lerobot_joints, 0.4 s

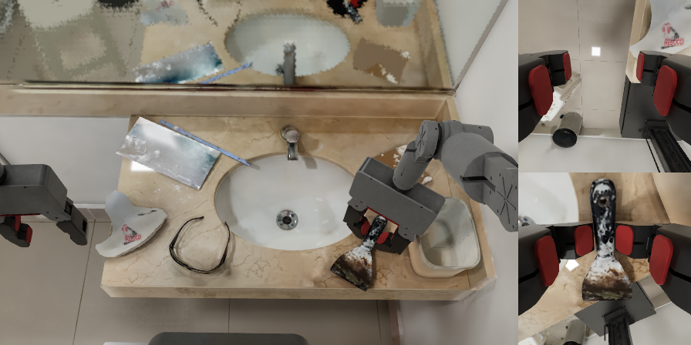R joints 31 94 84 74 11 48 27, 432 -307 24, -1 0 -100, -56 -83 1, 10. L joints -148 -61 127 -112 -72 132 -66, 384 436 130, 0 1 -100, 0 -100 -1, 106. Camera -12 -25 1155, 48 0 -88, 1 -100 1
{"right_j1.pos": 31.1, "right_j2.pos": 94.4, "right_j3.pos": 83.6, "right_j4.pos": 74.3, "right_j5.pos": 10.8, "right_j6.pos": 47.6, "right_j7.pos": 26.8, "right_grip.pos": 10, "left_j1.pos": -148.0, "left_j2.pos": -60.5, "left_j3.pos": 126.8, "left_j4.pos": -112.2, "left_j5.pos": -71.7, "left_j6.pos": 131.9, "left_j7.pos": -65.6, "left_grip.pos": 100}

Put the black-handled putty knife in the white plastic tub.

{"right_j1.pos": 34.2, "right_j2.pos": 94.8, "right_j3.pos": 83.3, "right_j4.pos": 72.9, "right_j5.pos": 10.3, "right_j6.pos": 52.0, "right_j7.pos": 27.6, "right_grip.pos": 3, "left_j1.pos": -148.0, "left_j2.pos": -60.5, "left_j3.pos": 126.8, "left_j4.pos": -112.2, "left_j5.pos": -71.7, "left_j6.pos": 131.9, "left_j7.pos": -65.6, "left_grip.pos": 100}
